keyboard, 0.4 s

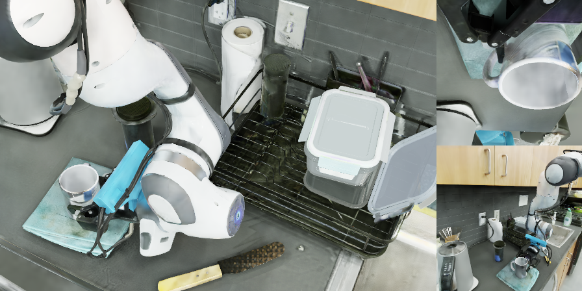R -262 857 616, -85 36 39, -42 0 -91, 73. Camera 918, 0 76 65, 100 0 0

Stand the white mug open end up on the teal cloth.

> x35
